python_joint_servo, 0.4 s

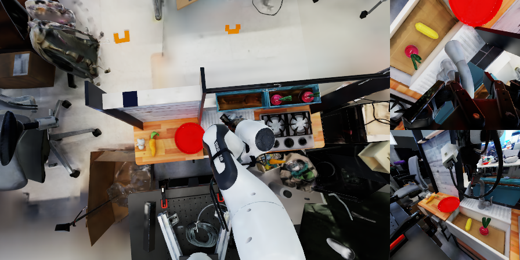R joints -24 38 7 -114 26 164 2, 625 -174 308, 28 13 -95, 66 69 29, 46. Camera 527 -12 1143, 9 -1 -100, -7 -100 0
arm.servo_j([-0.413, 0.665, 0.130, -1.985, 0.457, 2.856, 0.026])
arm.gripper.move(0.046)

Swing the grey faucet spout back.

arm.servo_j([-0.378, 0.711, 0.114, -1.908, 0.496, 2.835, 0.150])
